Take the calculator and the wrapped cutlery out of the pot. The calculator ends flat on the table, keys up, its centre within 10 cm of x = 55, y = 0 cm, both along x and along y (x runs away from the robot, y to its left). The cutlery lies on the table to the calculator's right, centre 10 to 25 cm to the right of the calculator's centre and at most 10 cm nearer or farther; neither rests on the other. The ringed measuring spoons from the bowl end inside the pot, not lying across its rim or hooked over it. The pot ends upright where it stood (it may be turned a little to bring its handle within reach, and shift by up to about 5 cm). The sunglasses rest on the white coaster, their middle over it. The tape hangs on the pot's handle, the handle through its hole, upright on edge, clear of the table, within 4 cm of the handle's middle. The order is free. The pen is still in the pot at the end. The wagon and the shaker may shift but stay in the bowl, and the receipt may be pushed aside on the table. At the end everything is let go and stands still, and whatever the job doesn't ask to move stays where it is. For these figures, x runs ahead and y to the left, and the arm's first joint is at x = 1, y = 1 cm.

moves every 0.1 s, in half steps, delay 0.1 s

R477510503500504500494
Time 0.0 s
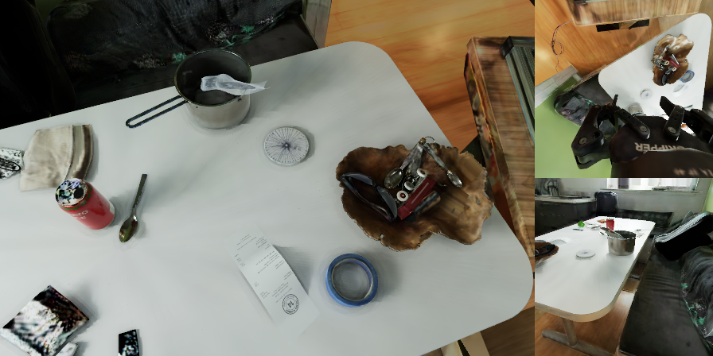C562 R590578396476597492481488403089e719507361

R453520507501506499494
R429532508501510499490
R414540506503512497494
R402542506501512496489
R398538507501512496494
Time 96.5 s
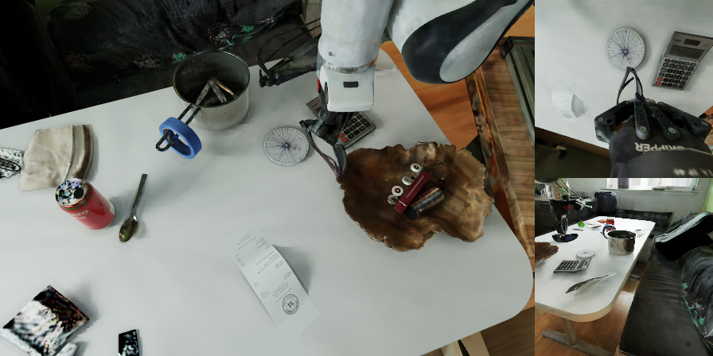C562 R530648349505600494573501568004e617510375

R433498549485508487496
R432500547485508487496
R433504546483508486496
R446524533485506487496
R460540519485504490496
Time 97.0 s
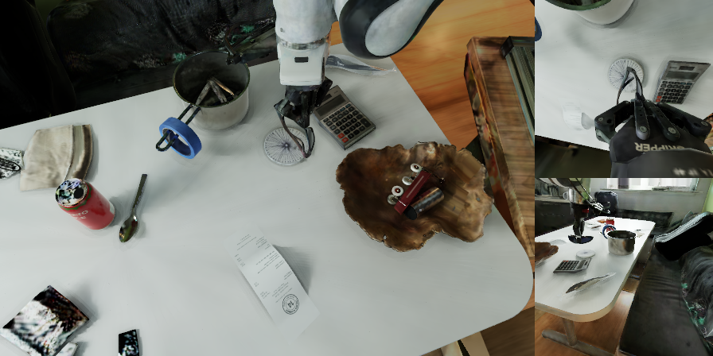C562 R517650361509599489579500561004e609519380

R476534504487500493496
R490534493489498494496
R496526490490496496496
R499520490493496496496
R497508491493496499496
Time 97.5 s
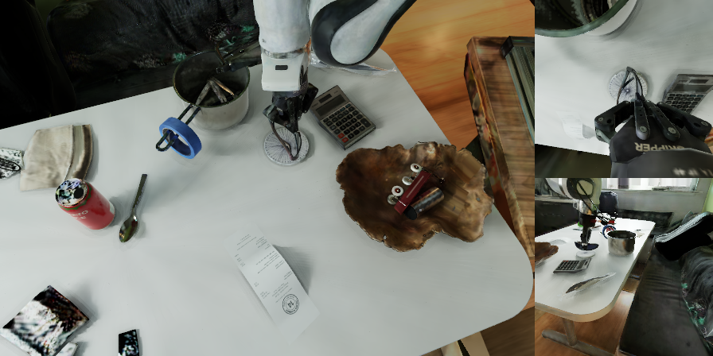C562 R513660363512598486581499559004e603528383

R497504491494496500496
R496502493494494500496
R496502493496494501496
R494504494496494501496
R494504494496496501496
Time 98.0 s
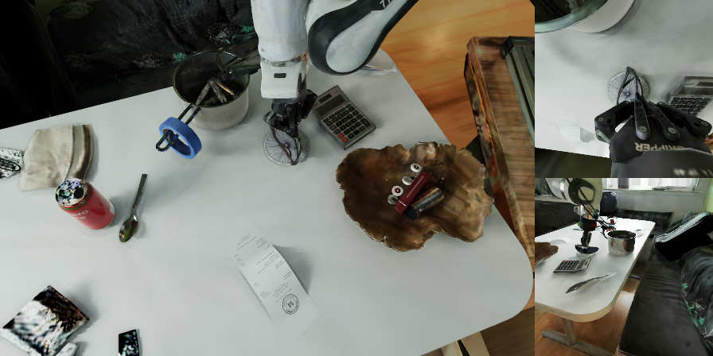C562 R513665363513598485581499559004e601531384

R496504496496496501496
R496504496496496501496
R497504494496496501496
R497504494496496501496
R497504494496496501496
R499504496496496501496
R499504496496496501520
R499504496496496501520
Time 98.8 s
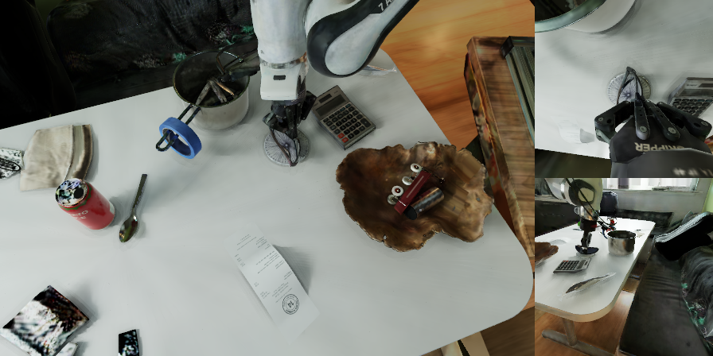C562 R513665363513598485581499559005e601531384

R499504496496496501517
R499496496494496500508
R496488496
R499486496
R501488496
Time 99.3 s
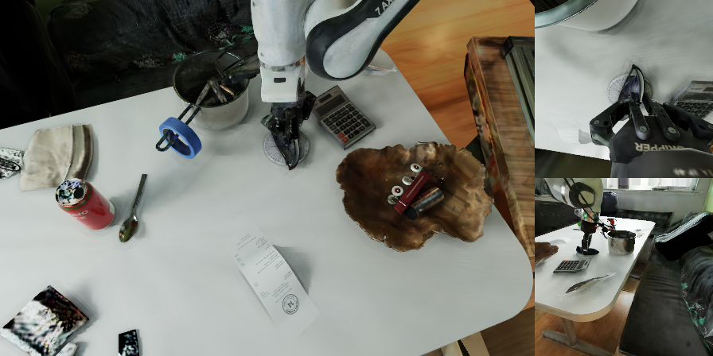C562 R512667363512598484580500561023e600533384

R506492497
R507492499
R507494499
R507494499
R506494500
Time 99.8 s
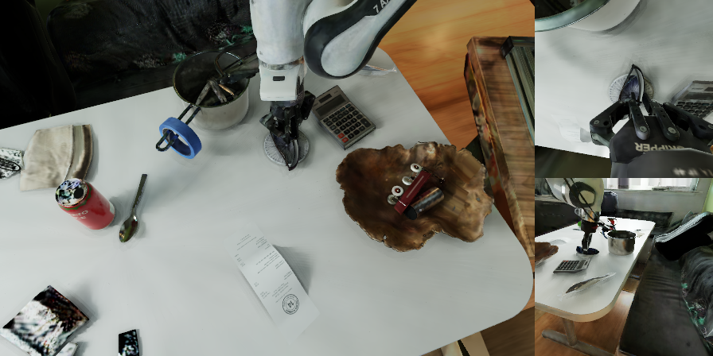C562 R512667362512598483580501561023e600533384

R506494500
R503494500
R503494500
R503496500
hold
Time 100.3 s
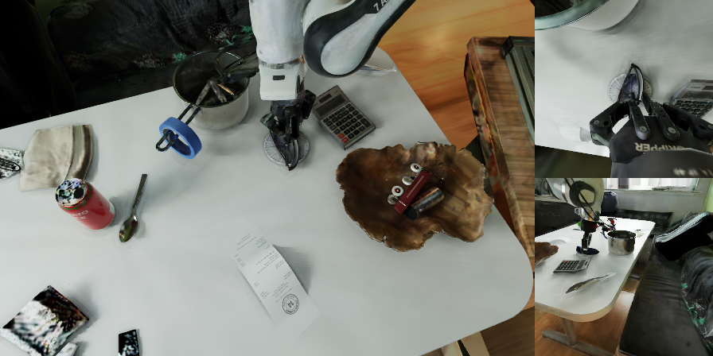C562 R512666362513598483579500561023e600532384

hold
hold
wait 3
R499478504
R494452508
R493418510
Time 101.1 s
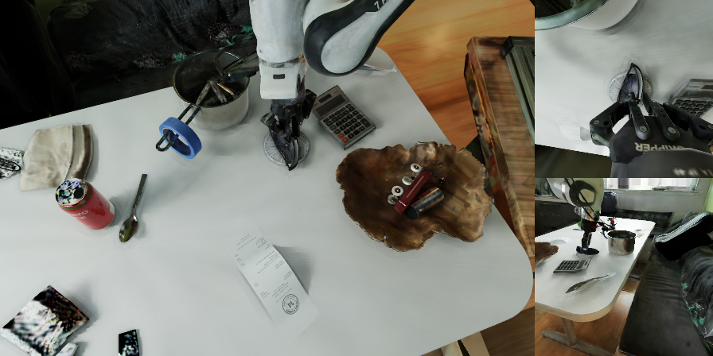C562 R512665362513598482580500561023e601531384

R493392513
R499372504501500501511
R504360499503498500511
R510372493503498500514
R514390492503500500506
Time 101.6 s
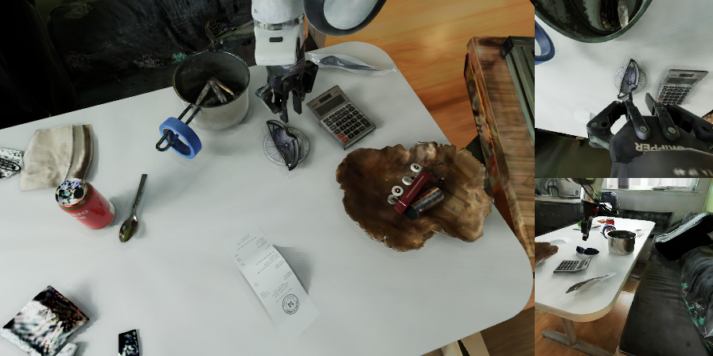C562 R511644363513598483580500561035e607522383

R513434496
R510470502
R507496504
R503508503
R500508503
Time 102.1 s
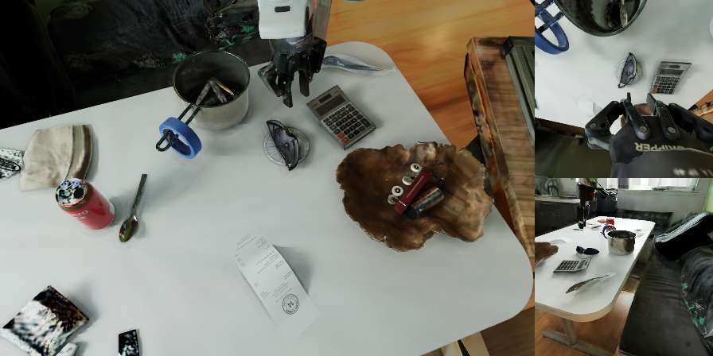C562 R513633362513598484579500561040e612516381

R496504501
R493502501
R493502501
R493502501
R493502499
R493502499
R493502499
R493502499
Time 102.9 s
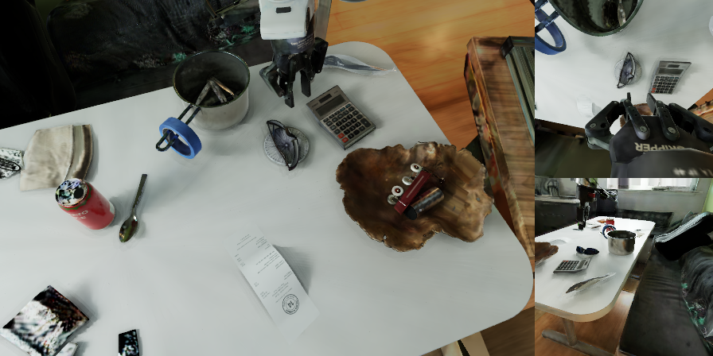C562 R513633362513598484579499561040e612516381

R493502499
R496502499
R496502499
hold
hold
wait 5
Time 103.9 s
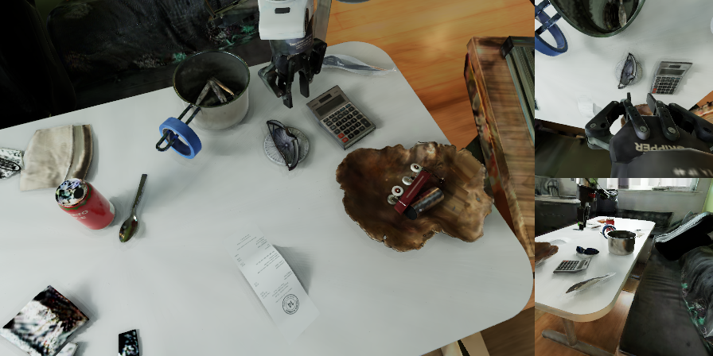C562 R513633362513598483580500560040e612516381

hold
hold
hold
hold
hold
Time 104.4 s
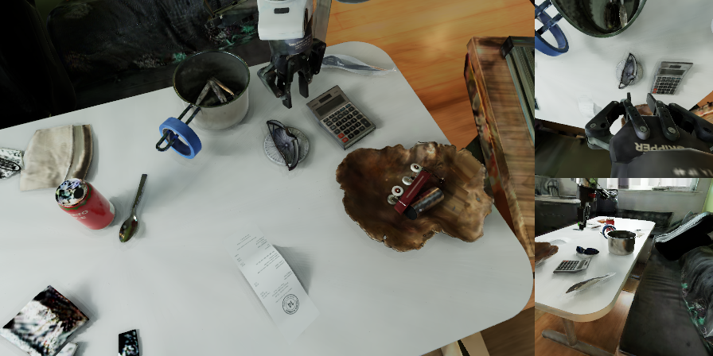C562 R512633362512598483580500560040e612516381

done
